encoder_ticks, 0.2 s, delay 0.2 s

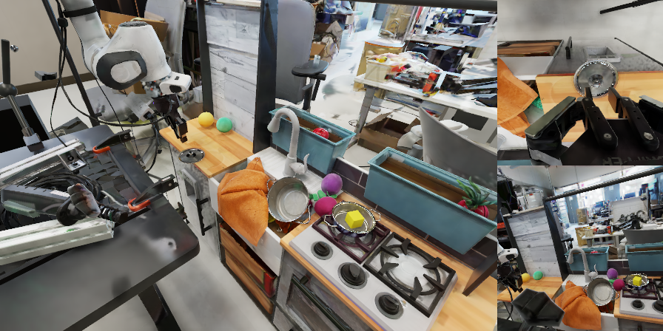R joints 28 41 -5 -131 24 183 0, 509 162 208, 19 1 -98, -1 100 1, 32. Camera 238 -545 633, 50 63 -60, 79 -62 1
2369,2517,1990,557,2326,4130,2047,32

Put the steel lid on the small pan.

2382,2548,1982,595,2329,4133,2059,32
